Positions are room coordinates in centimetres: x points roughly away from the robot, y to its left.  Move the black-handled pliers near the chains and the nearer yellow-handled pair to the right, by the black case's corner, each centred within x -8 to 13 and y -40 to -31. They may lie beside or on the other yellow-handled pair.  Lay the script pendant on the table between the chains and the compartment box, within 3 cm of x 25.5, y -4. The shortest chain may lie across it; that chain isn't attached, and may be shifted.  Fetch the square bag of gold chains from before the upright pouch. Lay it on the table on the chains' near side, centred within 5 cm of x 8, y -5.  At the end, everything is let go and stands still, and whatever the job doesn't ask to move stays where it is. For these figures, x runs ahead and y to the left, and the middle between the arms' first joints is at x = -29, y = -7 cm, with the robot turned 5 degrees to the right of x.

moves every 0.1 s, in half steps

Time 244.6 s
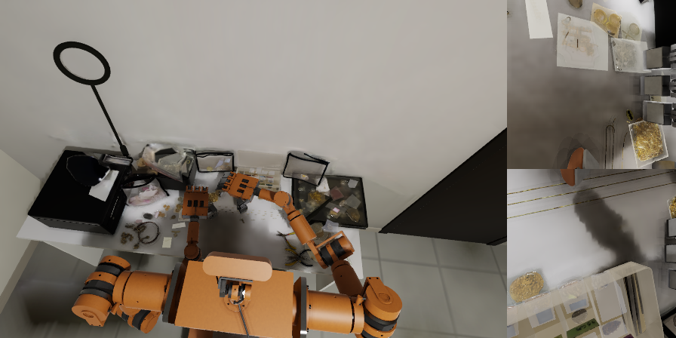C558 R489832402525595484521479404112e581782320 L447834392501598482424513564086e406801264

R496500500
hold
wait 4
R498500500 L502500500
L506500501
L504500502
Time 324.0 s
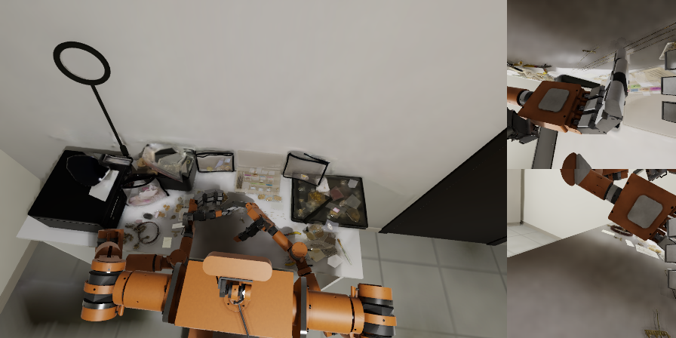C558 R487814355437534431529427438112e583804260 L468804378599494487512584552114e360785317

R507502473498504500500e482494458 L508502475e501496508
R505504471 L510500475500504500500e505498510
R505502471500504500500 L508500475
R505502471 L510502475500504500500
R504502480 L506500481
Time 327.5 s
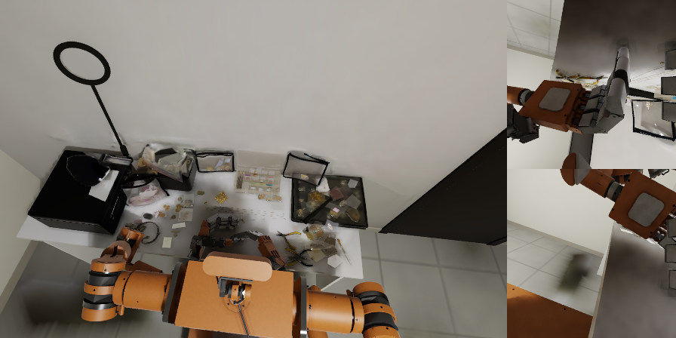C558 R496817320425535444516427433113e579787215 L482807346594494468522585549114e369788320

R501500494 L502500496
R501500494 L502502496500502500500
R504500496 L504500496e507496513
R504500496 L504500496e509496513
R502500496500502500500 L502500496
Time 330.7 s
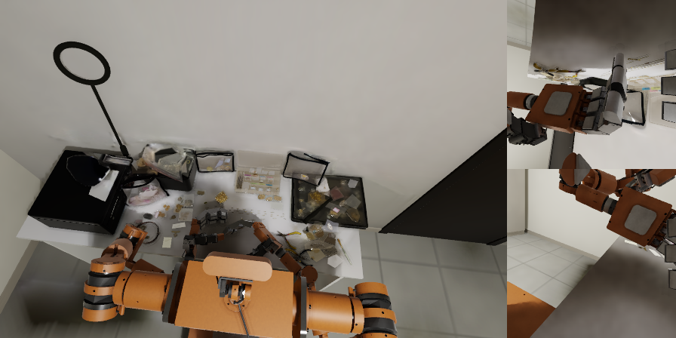C558 R494811331435529430530425441113e583798234 L472805352598492482516581556114e371787323

R497500510500496500500 L491500507
R497500510e473500515 L493500507500496500500
R499500510498496500500e469498511 L493500507
R499498508 L494500505502498498500
R499500506500496500500 L496500504
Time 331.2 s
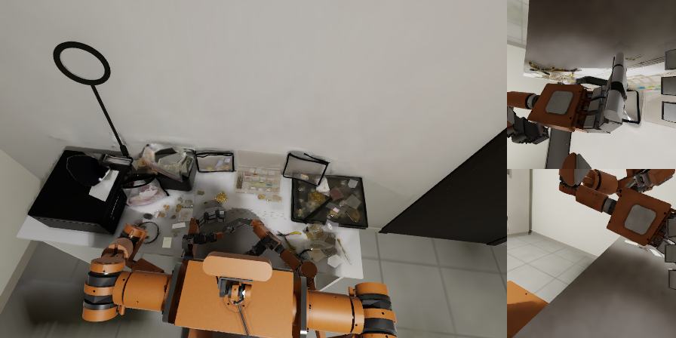C558 R494811334437529427532424443113e579799237 L471805354598492484516581556114e371787324

R499500506 L496500502500498500500
R499500506e481498508 L494500503
R498500504e476496504 L496500502e509498509
R498498504498498500500 L498500502502498500500e511498511
R498500504 L498500504
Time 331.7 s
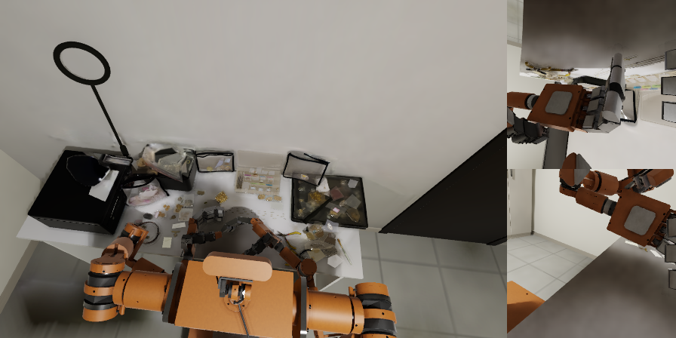C558 R493811335439528426533424444113e577799239 L469805355599492486515581557114e372787325

R498502504500498500500 L496500502
R498500504 L496500502500498500500
R499498506500498500500e485498510 L496500502
R499500506e483498510 L496500502
R498500504500498500500 L496500504500498500500
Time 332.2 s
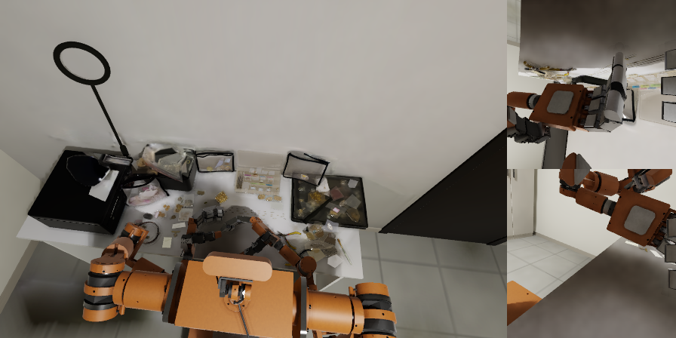C558 R493811336440528425534424445113e575799241 L469805355599492487514580558114e372786325

R498500504 L496500504
R498500504500498502500
R498500504 L498500502500498500500e509498509
Le509498509
hold
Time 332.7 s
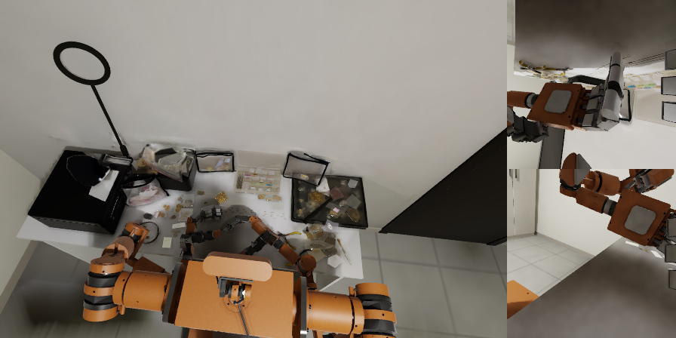C558 R493811337440528425535424445113e575800243 L467805356599492489513580558114e373786326

hold
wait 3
R499500512 L497500510
R498500522 L496500520
R495498527 L497500526
R495498527 L495500529
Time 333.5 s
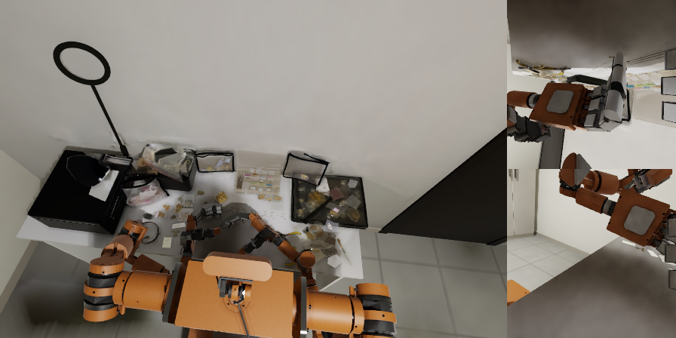C558 R492811341441528424535424445113e574800247 L467805360599491489514580558114e372784328

R495498529 L495500529
R495500529 L495500529
R496500524 L494500525
R496500524e485498528 L494500525
R495500529e485498530 L495500527
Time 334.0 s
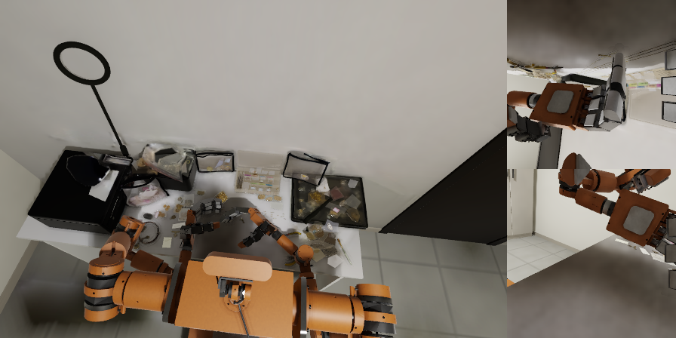C558 R491811348440527425535424445113e572801254 L466805367599492488514580558114e369781331

R495498529 L495500529
R495498529 L495500529
R495500529 L495500529
R496500524 L496500524e500486518
R494498525 L497500526e500484518
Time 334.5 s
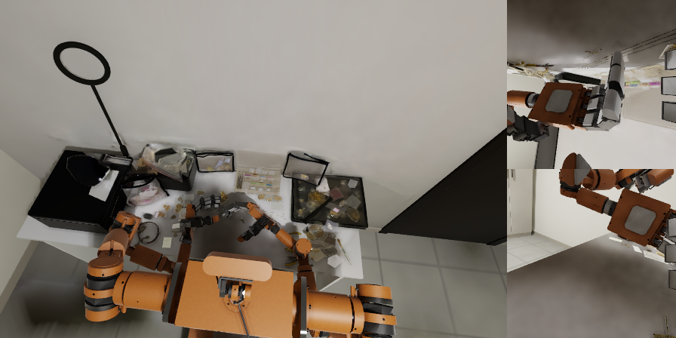C558 R490811355441528424535424445113e571801261 L465805374599491489514580558114e368778334

R495498527 L495500529
R495500529 L495500527
R495500529 L495500527
R495498529 L495500527
R497498526 L495498527
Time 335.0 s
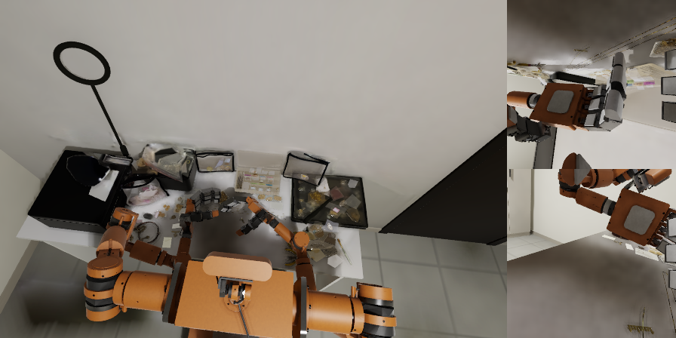C558 R488811362441528424535424445113e571800268 L463805381599492488514580558114e366775336

R498500516 L498500518
R497500514 L497500514
R496500519 L498500518
R496498520 L496500520
R498498518 L496500519
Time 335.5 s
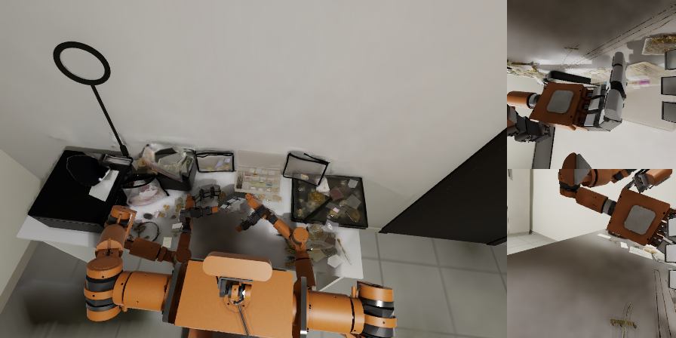C558 R488811367441528424535424445113e570800273 L463805386599492488514580558114e365773338

R498498516 L497500514
R497500514 L497500512
R497500514 L497500512
R499500512 L497500512
R499498510 L499500512
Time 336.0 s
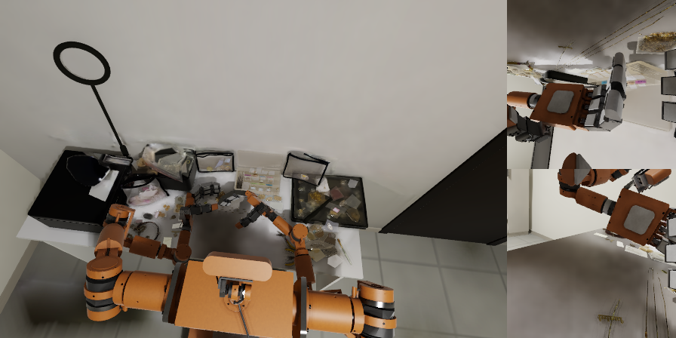C558 R487811371441528424535424445113e570799277 L462805389599492488514580558114e365772338

R497500510e512502515 L499500510
R499500506e511502511 L499500506
R501500506 L499500506
R499500506 L499500506
R499502506 L499500506
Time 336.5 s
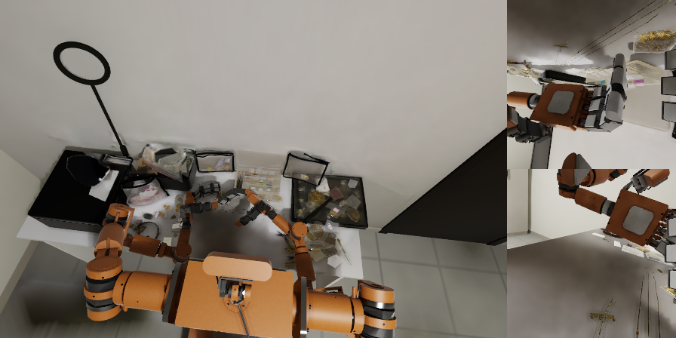C558 R487811373440528425535424445113e571799279 L462805391599492488514580558114e364771339

R499500506 L499500506
R498500504 L499498506
R498500504 L499500506
R499500506 L498500504
R501500506 L498500504
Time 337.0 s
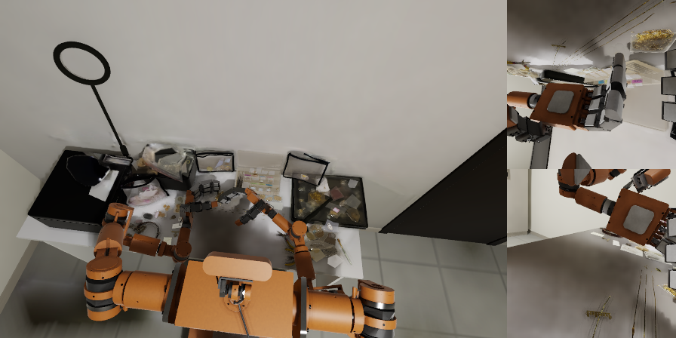C558 R487811374440528425534424445113e572799280 L462805392599492488514580558114e364770339

R500498504 L499500506
R498500504 L499500506
R499500506e509502511 L500498504
R499500506e511502511 L500500504
R501500506 L498500504
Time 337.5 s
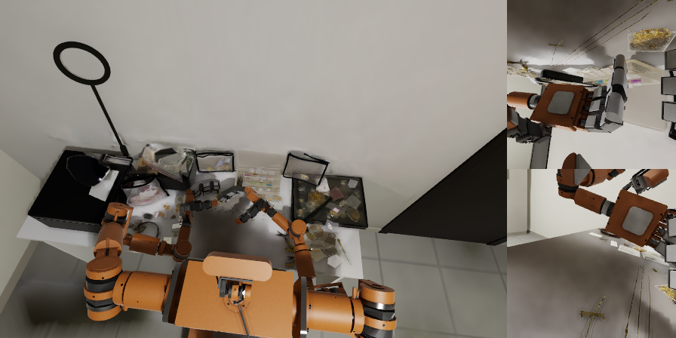C558 R486810375440528425535424445113e573799282 L461805393599492488513580558114e364770340

R500500504 L498500504
L500500504
hold
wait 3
L498500502
L496502502
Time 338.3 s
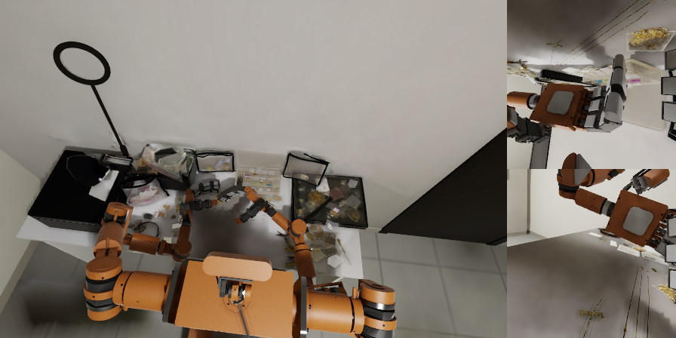C558 R486810376440527425535424445113e573799282 L461805394599492488514580558114e364770340

L496502502
L496504502
L498504502
L498502504
L496502504
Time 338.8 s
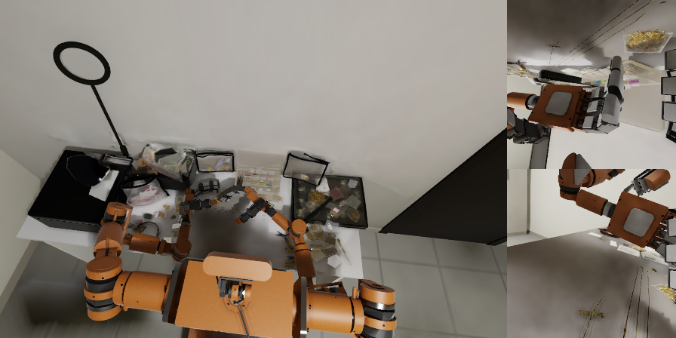C558 R486810376440527425535424445113e573799282 L461806395599492488514580558114e364770340

L496504502
L496502502
L496502502
L496504502
L498504502
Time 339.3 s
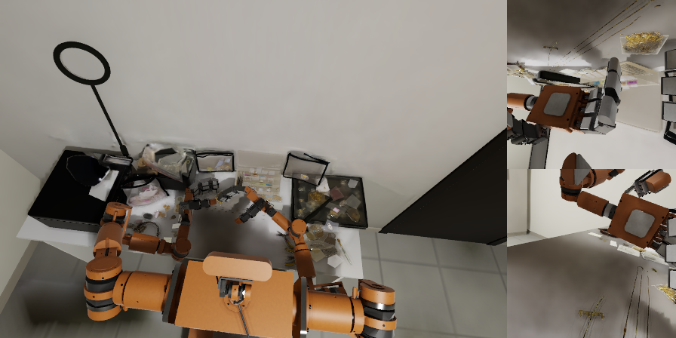C558 R486810376440527425535424445113e573799282 L460807396599492489513580558114e363769339

L500504500
L500504500
L500504500
L500506500
L500506500
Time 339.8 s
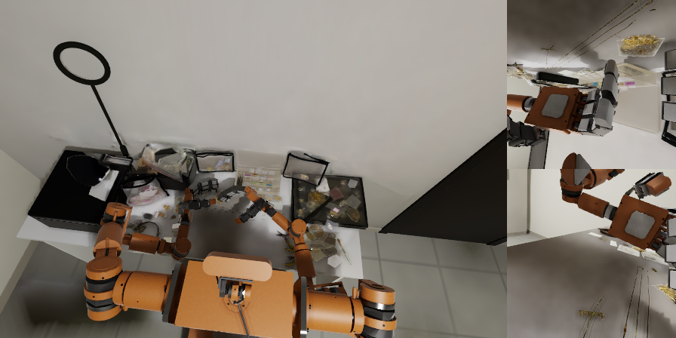C558 R486810376440527425535424445113e573799282 L459808396599492489513580558114e363770339

L500504500
L500504500
L500504500
L498506500
L500506500
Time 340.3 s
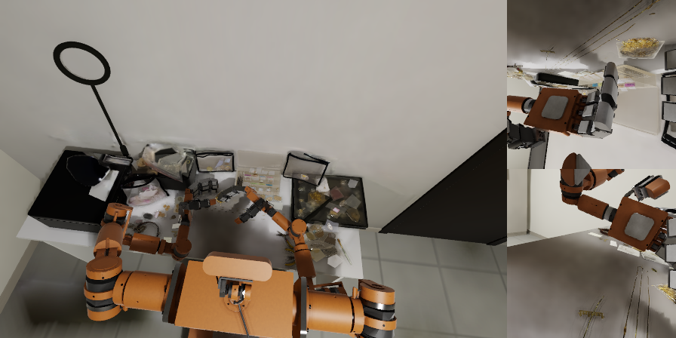C558 R486810376440527425535424445113e573799282 L459809396599492489513580558114e364770339

L500504500
L500504500
L500504500
L500506500
L500506500
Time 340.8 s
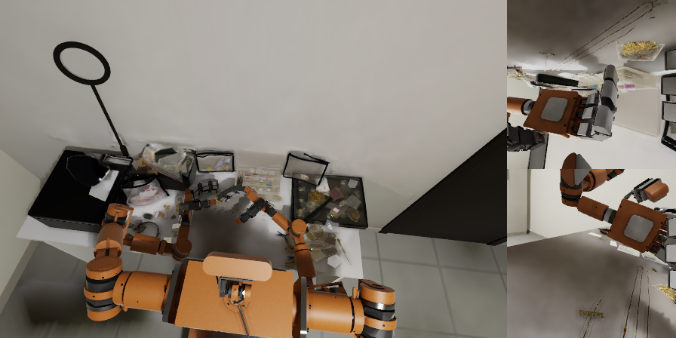C558 R486810376440527425535424445113e573799282 L459810396599492489513580558114e364771339

L500504500
L500504500
L500506500
L500506500
L500500500
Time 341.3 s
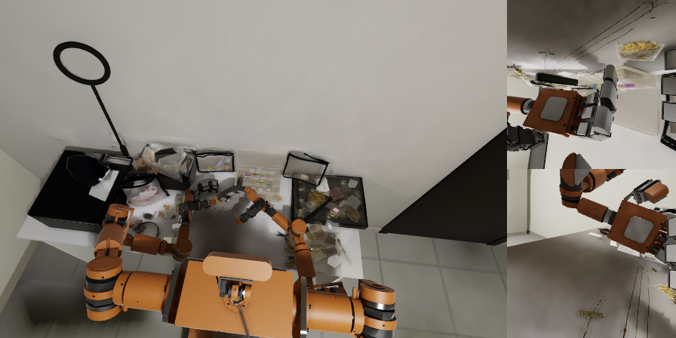C558 R486810376440527425535424445113e573799282 L459810397599491489514580559114e364771338

L500500500
hold
L500500500
hold
R498502500
R498504500
R500504498
R500504498
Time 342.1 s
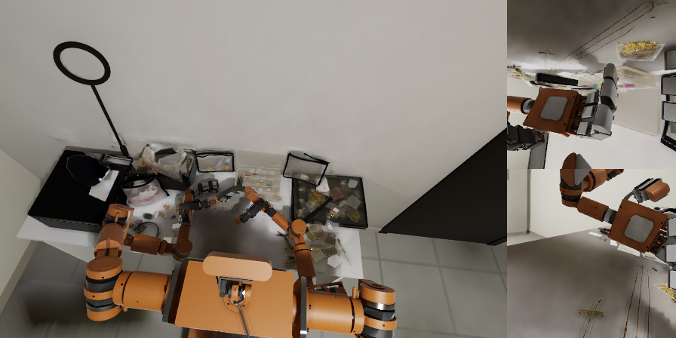C558 R486811376440527425535424445113e573799282 L459810397599491489514580559114e364771339

R498504498
R498504498
hold
R500504500
R500506500e511502507
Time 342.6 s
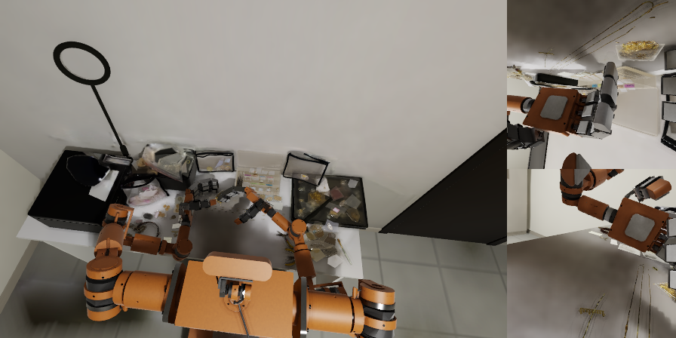C558 R486812376440528425535424445113e573799283 L459810397599491489514580559114e364771339

R500506500e513502507
R500504500
R500504500
R500506500
R500504500
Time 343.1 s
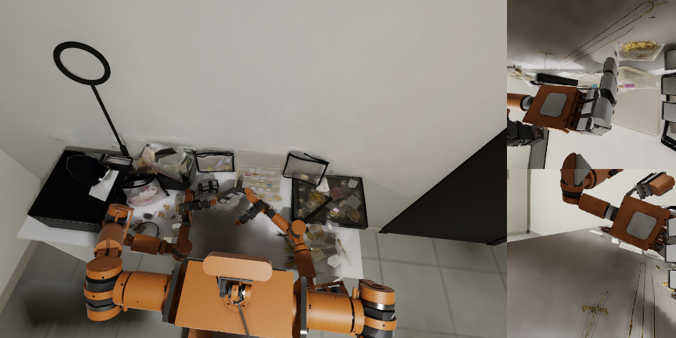C558 R486813375440527425535424445113e574799283 L459810397599491489514580559114e364771339

R500504500
R500504502
R500504502
R500504500
R498506498e513502507
